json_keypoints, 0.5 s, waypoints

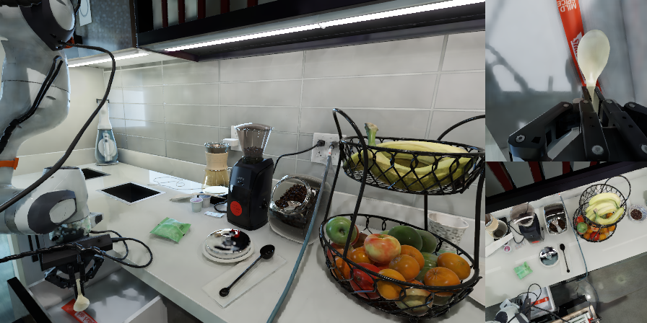R 265 172 -95, -1 -1 -100, -94 34 1, 9. Camera 13 -479 402, 84 49 -22, 51 -86 3
{"arm": {"points": [266.2, 173.7, 24.6, 278.3, 167.4, -95.5, 251.0, 177.3, -95.2]}}

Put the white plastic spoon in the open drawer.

{"arm": {"points": [267.7, 177.0, -21.8, 276.6, 173.2, -141.8, 257.9, 180.3, -141.8]}}
